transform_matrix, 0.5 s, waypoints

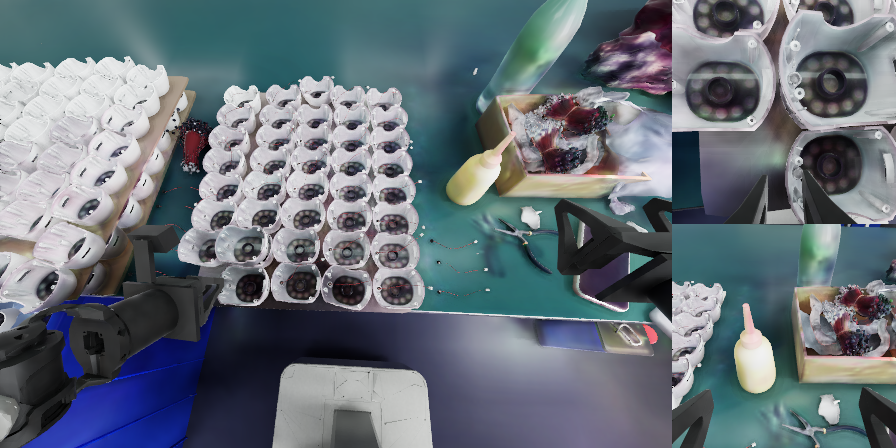R 438 -247 191, 94 0 -35, 1 -100 2, 89. L 365 245 48, 49 -17 -85, -6 -98 16, 21. Camera 312 39 424, 40 4 -92, 4 -100 -2
right matrix: 0.346 0.012 0.938 0.438 0.021 -1.000 0.005 -0.247 0.938 0.018 -0.346 0.191; gripper: 0.089
left matrix: 0.868 -0.058 0.493 0.365 0.031 -0.985 -0.170 0.245 0.496 0.163 -0.853 0.048; gripper: 0.021

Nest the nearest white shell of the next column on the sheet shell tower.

right matrix: 0.346 0.012 0.938 0.437 0.021 -1.000 0.005 -0.245 0.938 0.018 -0.346 0.190
left matrix: 0.870 -0.052 0.491 0.367 0.036 -0.985 -0.169 0.244 0.492 0.164 -0.855 0.040; gripper: 0.000
